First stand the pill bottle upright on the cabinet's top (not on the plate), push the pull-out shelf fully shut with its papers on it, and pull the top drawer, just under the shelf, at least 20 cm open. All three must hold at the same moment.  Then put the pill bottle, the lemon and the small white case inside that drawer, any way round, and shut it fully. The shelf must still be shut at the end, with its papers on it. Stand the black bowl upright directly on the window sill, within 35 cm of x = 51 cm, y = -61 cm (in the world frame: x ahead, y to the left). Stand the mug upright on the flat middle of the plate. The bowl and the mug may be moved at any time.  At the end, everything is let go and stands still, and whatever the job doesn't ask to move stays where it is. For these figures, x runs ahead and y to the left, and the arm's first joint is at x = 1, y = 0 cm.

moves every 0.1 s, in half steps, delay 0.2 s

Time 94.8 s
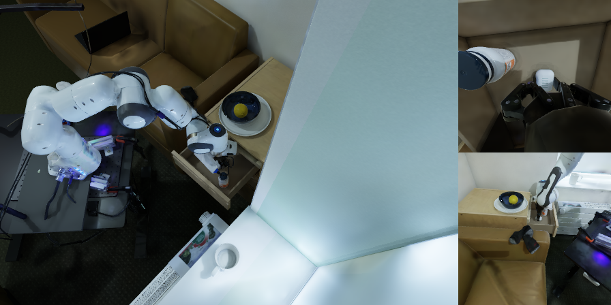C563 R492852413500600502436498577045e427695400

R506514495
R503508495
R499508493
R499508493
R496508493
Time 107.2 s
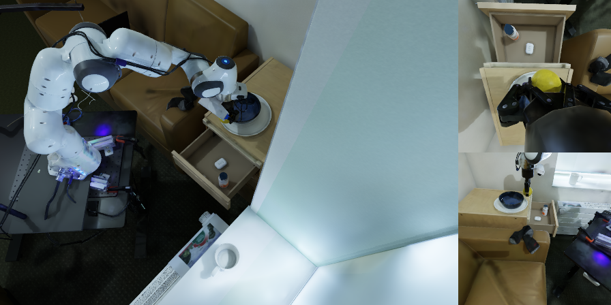C563 R500784438500600499427501568065e406656406

R402506444
R415500456
R421510460
R424520463
R421534460
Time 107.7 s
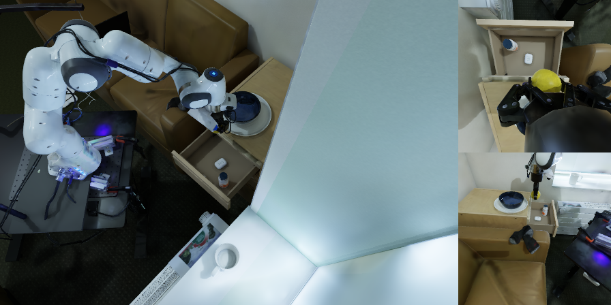C563 R489789428499600499427500569065e402651402

R433522471
R441532474
R449544480
R452562481
R460550487
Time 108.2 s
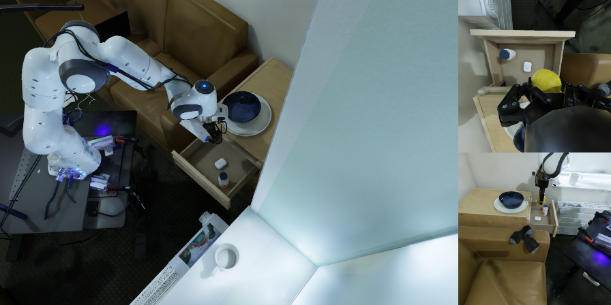C563 R481798422499600499427500569065e403651401

R464558489
R469562492
R469572492
R472556495
R475560495
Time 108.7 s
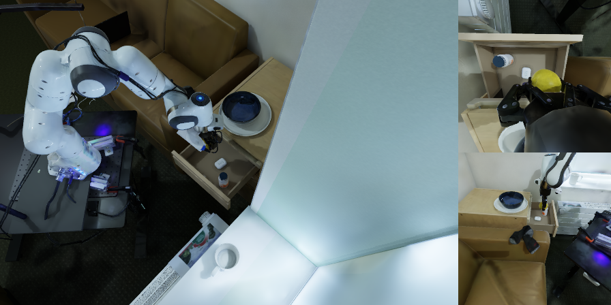C563 R477811418500600499427500569065e408657401

R478562495
R480572496
R486554499
R487560500
R490566503
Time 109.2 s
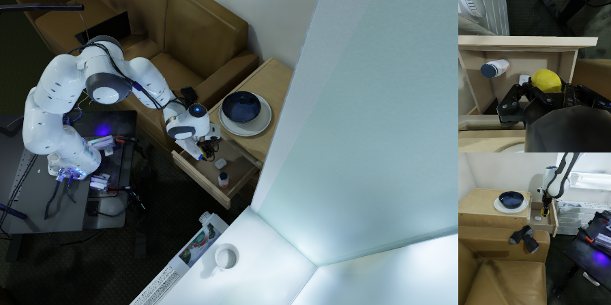C563 R473826415499600499427500569065e414665402

R491562505
R494564508
R495560510
R498550513
R498532513
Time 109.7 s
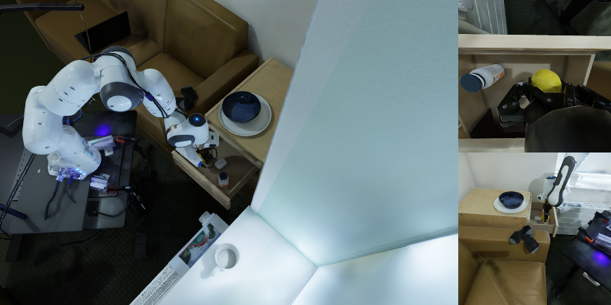C563 R471839413499600498427501569065e420676403

R499524514
R499516514
R499512514
R498510513
R496508514
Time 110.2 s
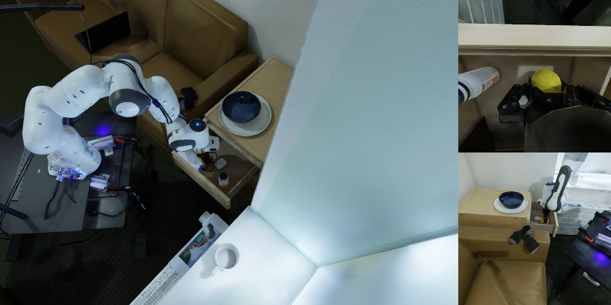C563 R471848413499600498427501569065e423684404

R496508514
R496506514
R496504514
R496500514
R496498514
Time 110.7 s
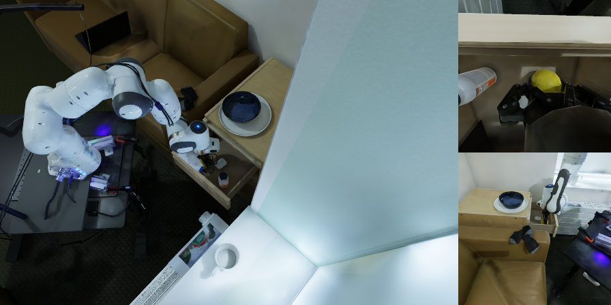C563 R472852413499600498427501568065e424687404

R496498514
R496498514
R496498514
R496498514
R496498514
R496498514
R496498514504498499519
R496498514504498499519
R496498514504498499519
R493498514504498499512
R493496511
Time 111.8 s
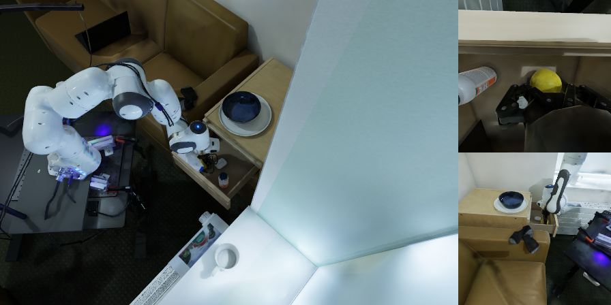C563 R472852413500600498427501568076e424688404

R494494505
R496492501
R494494500
R494494500
R494494500
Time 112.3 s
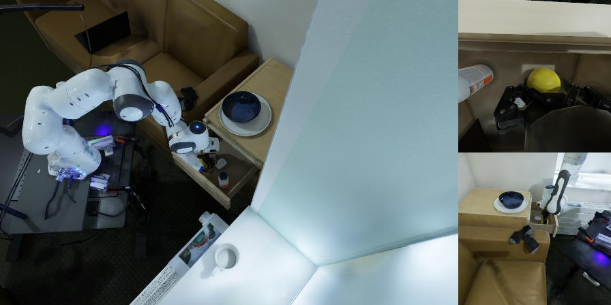C563 R472853415500600500426500568084e425688403

R494492500
R496492498
R497454497
R499414496
R500372494
R498344491
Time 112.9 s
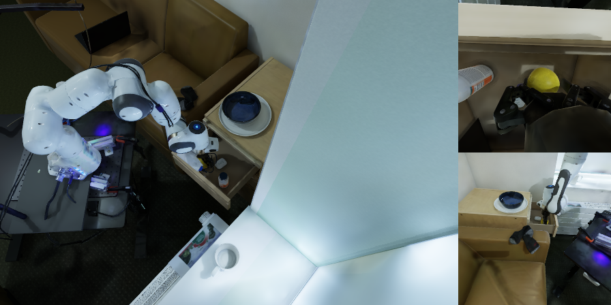C563 R471851415501600501426500568084e424686403

R487332485
R480328480500500506500
R459354449504500502460
R441380419509500498460
R430426402512502495460
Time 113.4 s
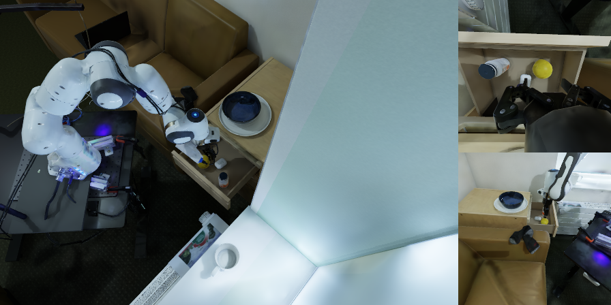C563 R474825414504600501426502567082e415666399

R431460398513502491467
R439484407514502488476
R458494439511502491486
R465500443511500491495
R470500444511500491500
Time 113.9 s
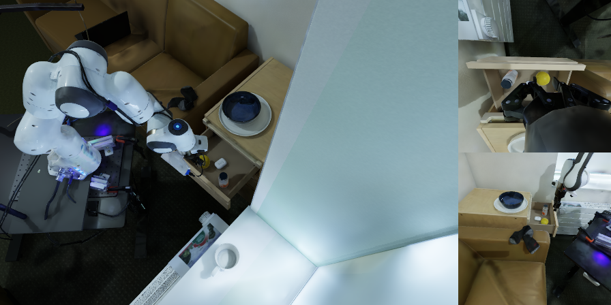C563 R464814396508599508426500568040e406653382

R467502434514500488500
R476502444511500491500
R485532455511502491500
R497562469512502490500
R504580483512500490500
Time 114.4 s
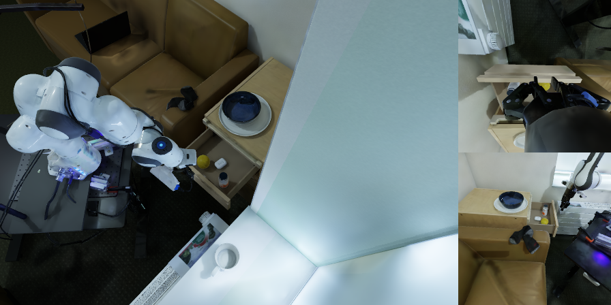C563 R456813384514598515426500567038e402654365

R513600494512500490500
R524604500511502491500
R532602504509502492500
R533590501508502494500
R529580497506502495500
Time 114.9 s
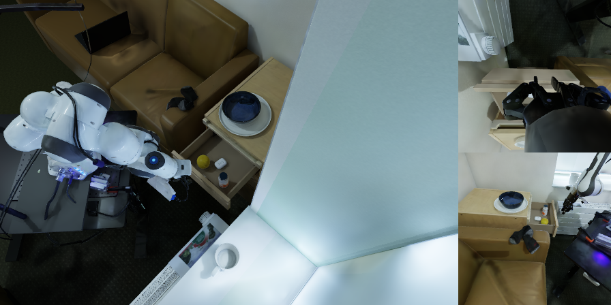C563 R454824381519596521426500567038e406664354

R525570492
R522564489
R519556489502502496500
R518550490
R515548490
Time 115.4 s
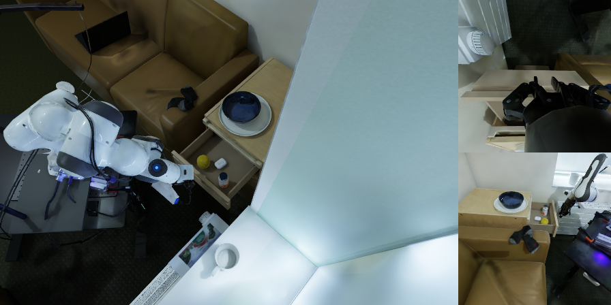C563 R457834382521595524426499568038e410676349

R514546488
R514546488
R512542490500500497500
R512536490
R509532489
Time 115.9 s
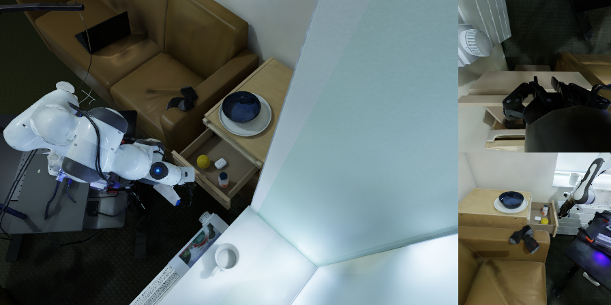C563 R458838383523594525426499568038e412681347

R508528488
R508526488
R507524489
R507524489
R506522492
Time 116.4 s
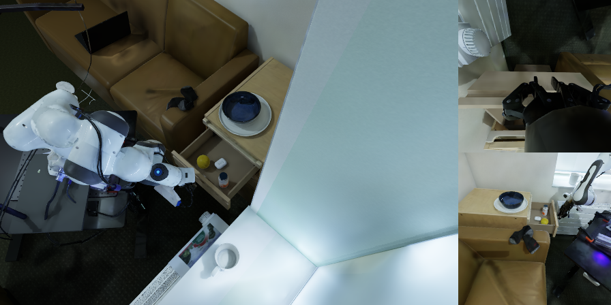C563 R458839383523594526426500567038e412683346

R503516495
R503510497
hold
hold
R501496502
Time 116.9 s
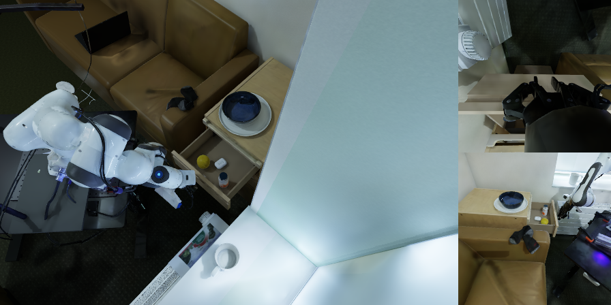C563 R459843381524594526427500568038e413686346

R500494503
R500496503
R498496501
R499496498
R497496497
R499496496
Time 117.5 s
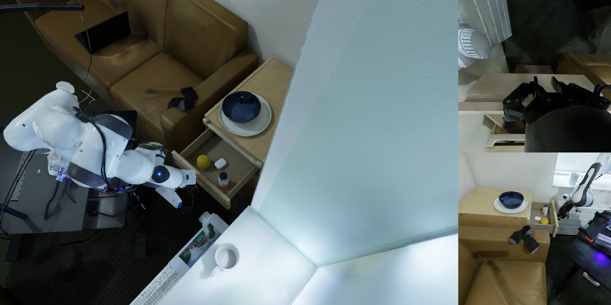C563 R459843382524594526426500567038e413686346

R499494498
R499494498
R499494498
R497496500
R496498501
R496498501
R496498501
hold
R508500512
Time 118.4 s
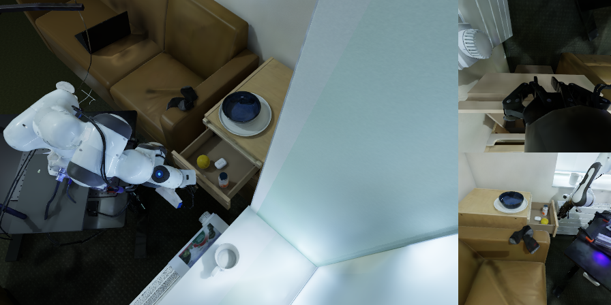C563 R460842381524594525426501567038e413686346

R518500521
R526502530
R534502534
R540504534
R543504535
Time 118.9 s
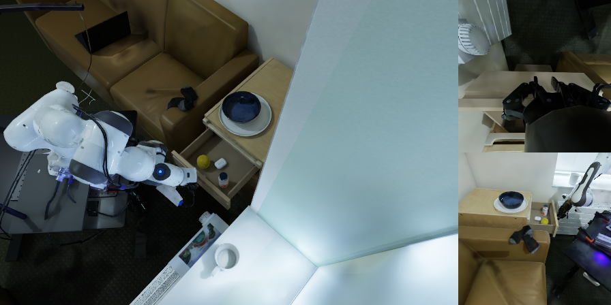C563 R461842384524594525426500567038e414685348

R549506542
R558506553
R573506567
R583506579
R578506573
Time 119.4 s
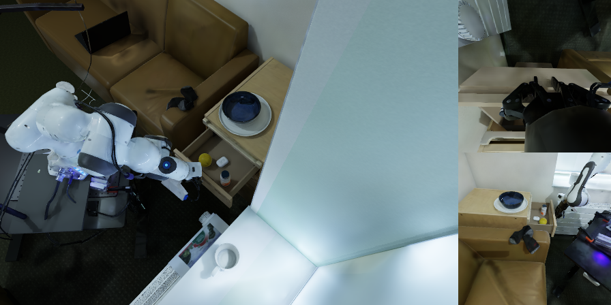C563 R466841390523594524426501567038e418685355

R582508577
R583508579
R574512568
R577514571
R581516576
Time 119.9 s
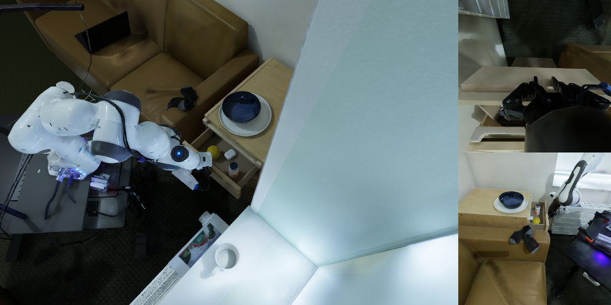C563 R477840402523594524426501567038e422685366

R573518567
R577520571
R578520573
R570522564
R568522561
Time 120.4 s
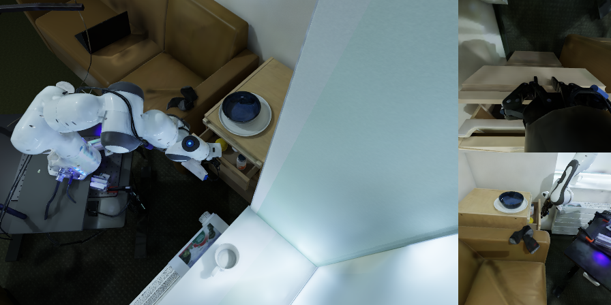C563 R487840413523594524426501567038e424686375

R561522553
R549524539
R543524535
R539524530
R536524527
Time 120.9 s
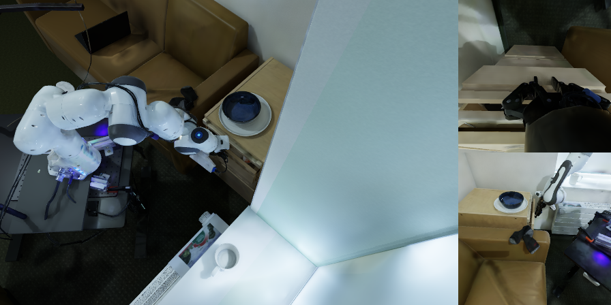C563 R496839422523594524426501567038e426689383

R534524524
R531524521
R527524516
R526524515
R524524513
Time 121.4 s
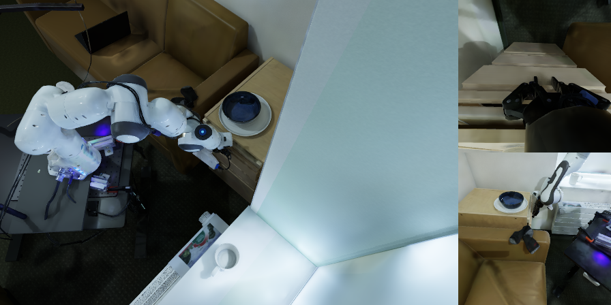C563 R499839426524594524426501567038e426690386

R523524512
R523524512
R523524512
R521524509
R519524507
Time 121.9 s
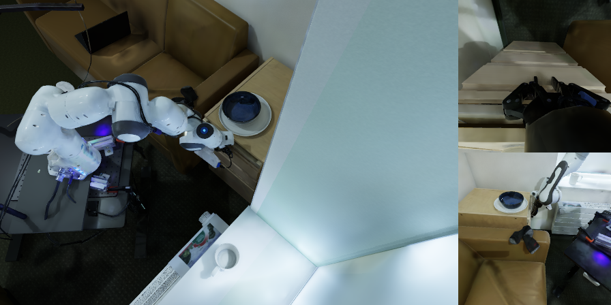C563 R501839428524594524426501567038e427691387

R518524506
R517524504
R517524504
R517524504
R515522505
R515518505
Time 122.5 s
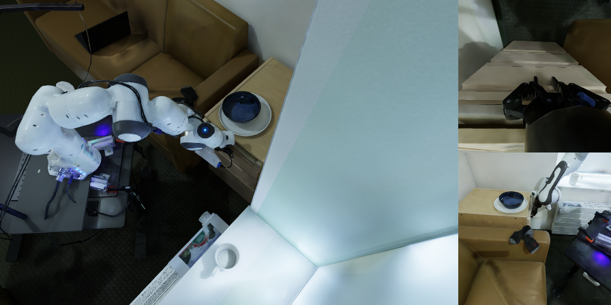C563 R501840428523594524426501567038e427692387

R515514508
R513510510
R513506510
R513506510
R513506510
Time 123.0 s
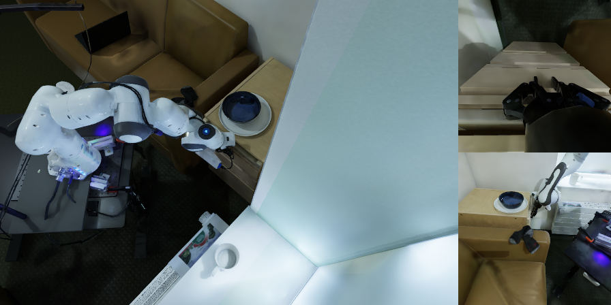C563 R502842427523594524427500568038e427692387

R488478492
R462450474
R439412468500500500500
R415378462497498500500
R408350476493498501500
R422378482
R424372497491498502500
R424368507490498503500
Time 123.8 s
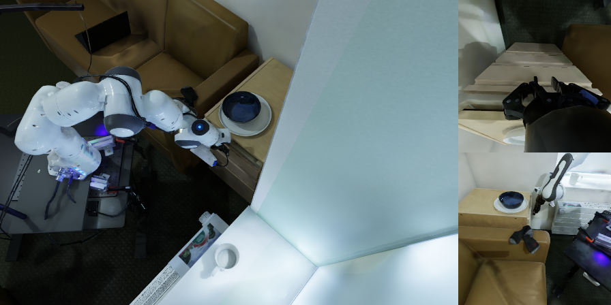C563 R496829425524594523426503567038e423680387

R421356512485496505500
R418346515483496504500
R418340515481496506500
R429346531478496505500
R441356545475496505500
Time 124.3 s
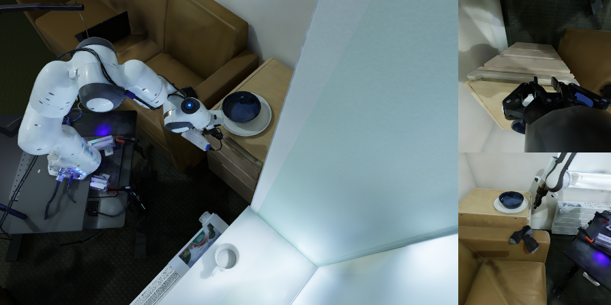C563 R489805431525595518424507565038e410659395

R463394555477496504500
R481430561477496504500
R499462554477496504500
R508486525483498504500
R522500526484498503500
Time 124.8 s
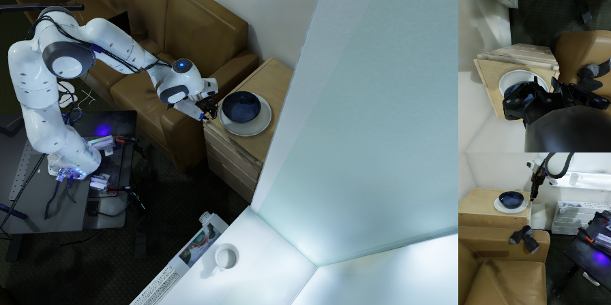C563 R483782446523597507422514561038e391644407

R533512532481498503500
R543518547480496504500
R535522538481496503500
R540524544483496501500
R544524542481496503500
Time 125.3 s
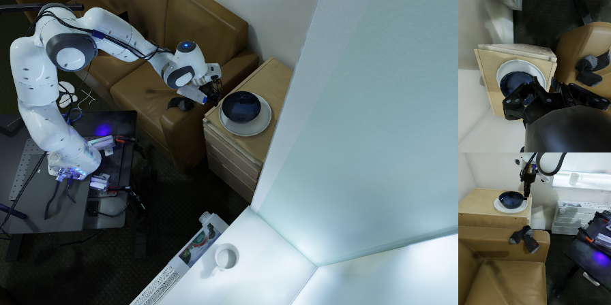C563 R487778458523597500421518558038e390645414

R545522540481498503500
R544520536481498503500
R542520527483498501500
R536520517484498500500
R532520507486498502500
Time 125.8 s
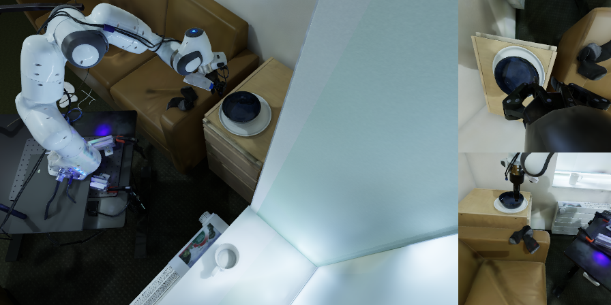C563 R492778470522597494420521555038e393651422

R528520499487498500500
R525520495488500502500
R522520492488500502500
R521518490488500502500
R521518490488500502500
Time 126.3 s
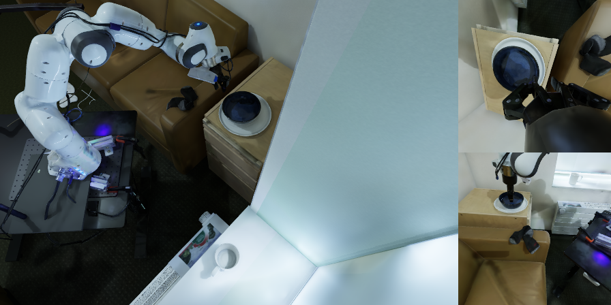C563 R495778477522597491419523554038e396656426

R519518489490500501500
R515518484490500501500
R513518478490500501500
R511518472490500501500
R509518471493500501500
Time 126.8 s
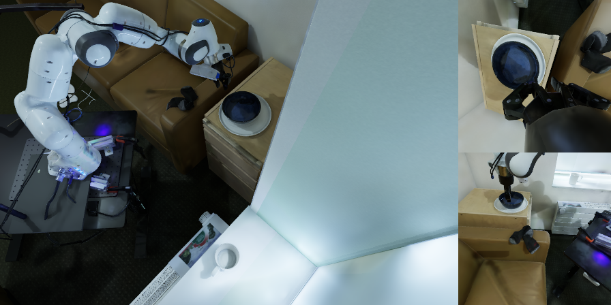C563 R497778480522597490419524553038e397658428

R508516469493500501500
R508516469493500501500
R508516475493502501500
R504512483
R502506493
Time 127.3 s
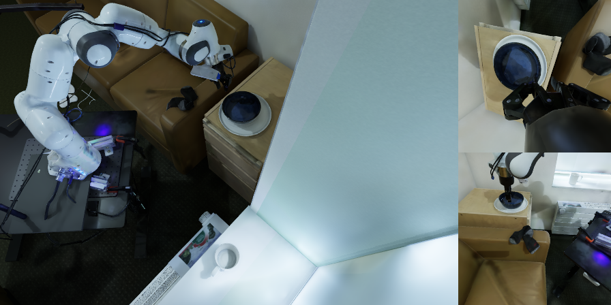C563 R498779478522597487419526552038e397659429

hold
hold
hold
hold
hold
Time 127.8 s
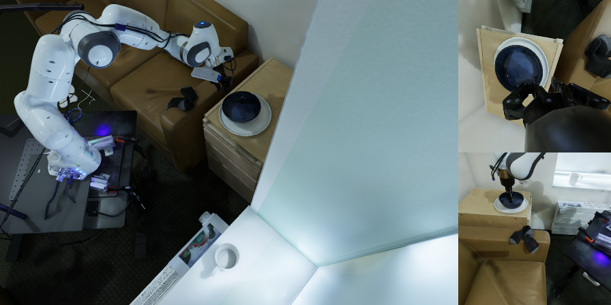C563 R498781476522596485419527552038e398660429

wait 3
R503522497
R508544494
R509544495
R514552498
R518550503
R521548503505498496500
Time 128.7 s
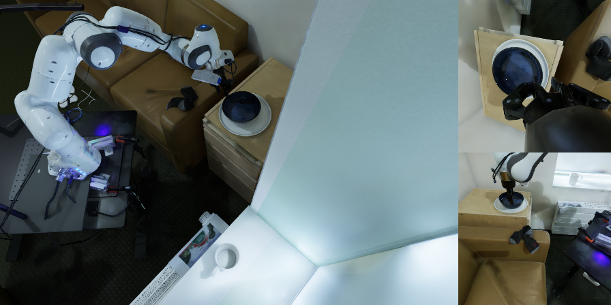C563 R498785474520597484419526552038e399662429

R520536504505498496500
R518530506505498496500
R518526508505498496500
R516524510505498496500
R515524508505498496500
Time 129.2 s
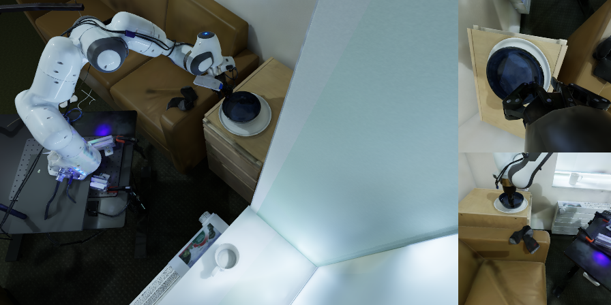C563 R499792473520597484419526553038e402666430

R516524507505498496500
R515524505505498496500
R515522505505498496500
R514516507505498496500
R512510508505498496500
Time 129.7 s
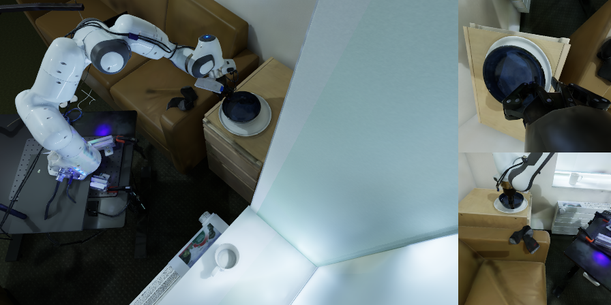C563 R500796473520597484419526553038e403669431

R511506509505496496500
R509504511505496496500
R506504508
R504504505
R503502500500498500462
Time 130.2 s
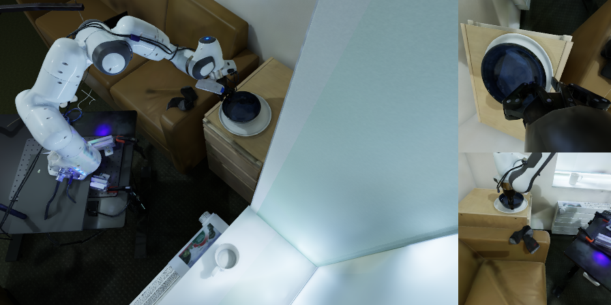C563 R502797474521597485419526552038e404670431

R502500499500498500462
R500498500500498500466
R500498500500500500476
R500500500500500500485
R499498498500500500491
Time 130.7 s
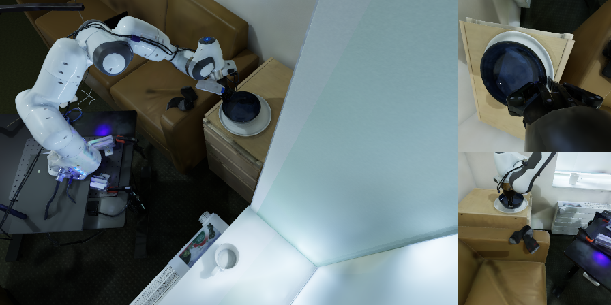C563 R502797474522597486419526552012e404670431

R499498498500500500491
R499498498500500500491
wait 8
R495462491
R490424482
R485410458
R477404433
R470408413
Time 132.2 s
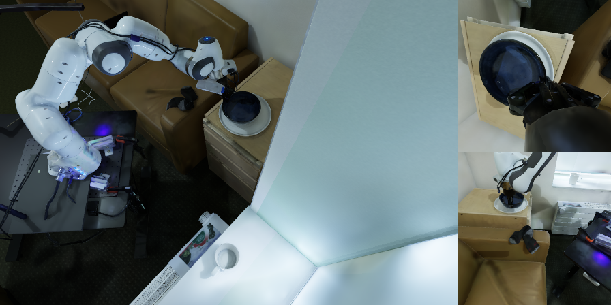C563 R502795474522596486418526552009e404668430

R469432427
R468444425
R468452422
R470454413
R476456426
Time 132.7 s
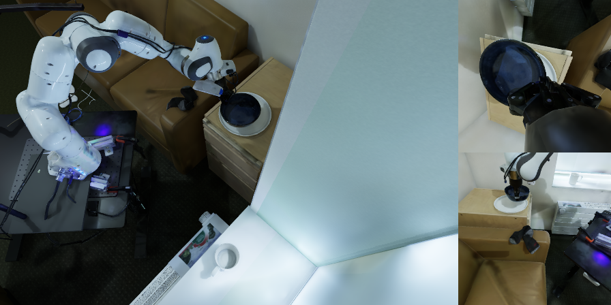C563 R500785461521597486419525552009e400658424

R475454421
R475450419
R473448413
R477452427
R478450424
